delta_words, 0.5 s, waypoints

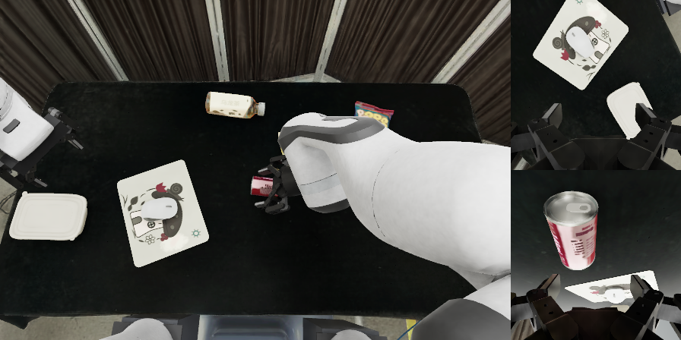R 14 759 250, -67 74 6, -10 -1 -100, 82. L -376 538 229, -2 100 -3, -52 -3 -85, 85. Camera 845, 0 93 37, 100 0 0

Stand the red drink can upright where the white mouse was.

R right 62 up 7 away 12 tipaway 2 cw 3 tipleft 10 open 3 L right 0
